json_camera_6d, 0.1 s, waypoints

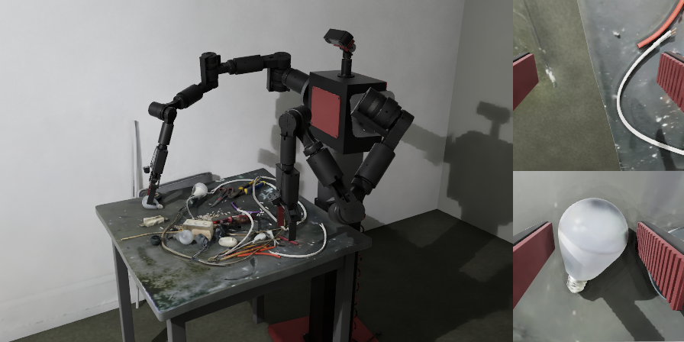R -434 117 2043, -26 95 14, -24 -21 95, 64. L 91 194 1564, 0 93 37, -32 -35 88, 86. Camera 850, 0 -94 -34
{"right": {"position": [-0.434, 0.117, 2.043], "rotation": [-0.933, -0.216, -0.288, -0.244, -0.209, 0.947], "gripper": 0.064}, "left": {"position": [0.091, 0.194, 1.564], "rotation": [-0.948, 0.118, -0.296, -0.318, -0.351, 0.881], "gripper": 0.086}}

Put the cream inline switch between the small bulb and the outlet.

{"right": {"position": [-0.435, 0.102, 2.037], "rotation": [-0.932, -0.221, -0.286, -0.241, -0.211, 0.947], "gripper": 0.066}, "left": {"position": [0.092, 0.194, 1.564], "rotation": [-0.948, 0.118, -0.294, -0.317, -0.352, 0.881], "gripper": 0.086}}
